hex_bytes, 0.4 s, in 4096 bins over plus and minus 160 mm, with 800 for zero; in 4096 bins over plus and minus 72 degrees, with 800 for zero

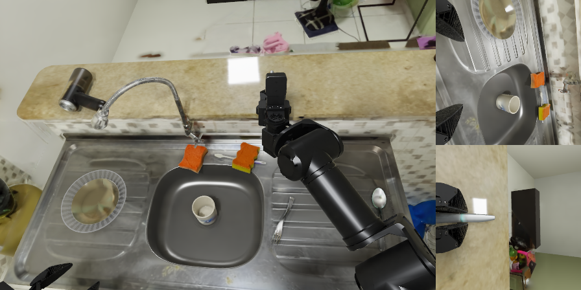R 82 649 609, 8 38 92, 100 0 -9, 16. L -434 741 129, 38 59 72, 89 -1 -46, 92. Camera 979, -11 83 55, 99 13 0

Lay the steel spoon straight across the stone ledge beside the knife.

8A68096A88427FB7B5ADD800800800800800800000
